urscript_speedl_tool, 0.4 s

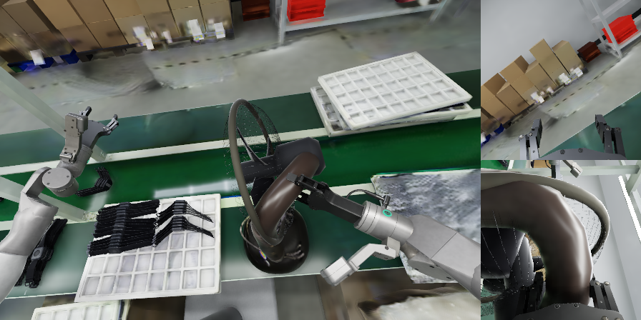R 60 410 190, -85 1 52, -2 -100 0, 54. L -519 425 492, 8 -1 100, 86 51 -6, 71. Camera 761, -11 84 54, 99 13 0

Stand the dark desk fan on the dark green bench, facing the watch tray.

speedl(in_tool([0.007, -0.023, -0.042, 0.02, -0.01, 0.00]), a=5) # right
rq_move(207) # right
speedl(in_tool([0.000, 0.000, 0.000, 0.00, 0.00, 0.00]), a=5) # left
rq_move(0) # left
